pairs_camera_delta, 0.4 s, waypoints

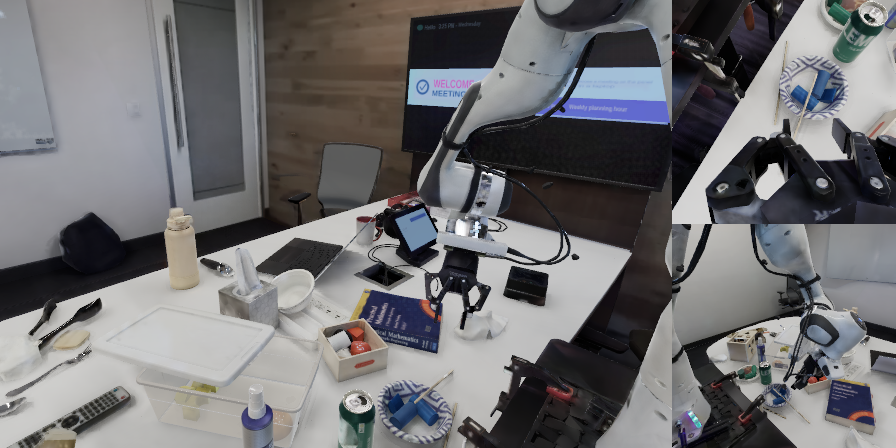R 240 208 811, -24 95 -19, -94 -18 27, 50. Camera 646, 3 -94 -34

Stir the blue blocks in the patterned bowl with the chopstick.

position x=+1 y=+49 z=+30 rotation rx=-7.7 ry=+11.3 rz=+4.0 grip=-8
